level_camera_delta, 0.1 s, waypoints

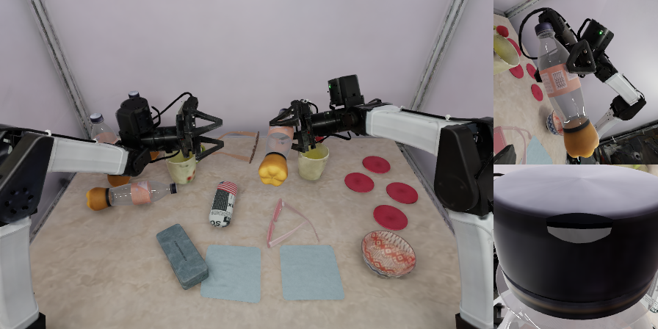R 77 433 633, -96 28 8, 28 96 7, 61. L -70 406 588, 99 -2 12, 4 -91 -42, 94. Camera 654, 0 65 76, 100 0 0

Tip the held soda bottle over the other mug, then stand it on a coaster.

R575535518462522491472 L499511490496503501501
